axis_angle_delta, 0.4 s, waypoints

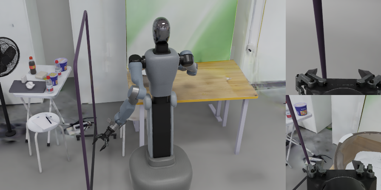R 435 107 225, 69 40 -60, 50 -87 0, 72. L -326 572 -50, -41 71 -57, 86 50 0, 102. Camera -2485 587 1732, 84 -15 -52, -17 -98 0

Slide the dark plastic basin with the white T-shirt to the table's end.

right position: -0.1 -0.1 0.3; rotation: -0.08 -0.70 0.71 0.6; gripper: 7.3
left position: 0.0 0.0 0.0; rotation: -0.22 -0.67 -0.71 0.6; gripper: 10.3
